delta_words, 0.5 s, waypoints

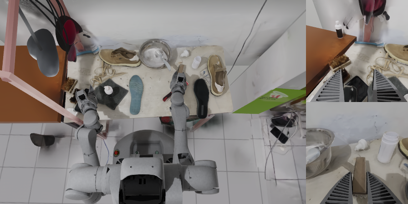R 196 1261 586, 15 57 81, 98 0 -19, 36. L -399 1172 434, -37 57 73, 89 0 45, 79. Camera 1302, 1 96 29, 100 -1 0

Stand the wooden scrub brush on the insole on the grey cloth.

R left 23 up 30 near 18 ccw 1 close 36 L right 0 open 1
